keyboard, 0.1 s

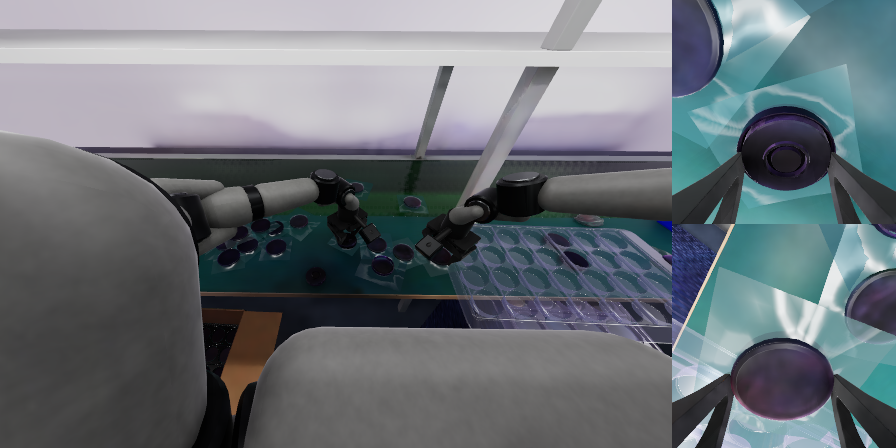R 276 456 343, 1 100 1, -56 0 83, 62. L 34 502 442, 0 100 0, -78 0 -63, 54. Base. Camera 527, 0 71 70, 100 0 0

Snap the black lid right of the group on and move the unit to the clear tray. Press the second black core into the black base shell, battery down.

R> x8 L> d1 r1 s1 x11
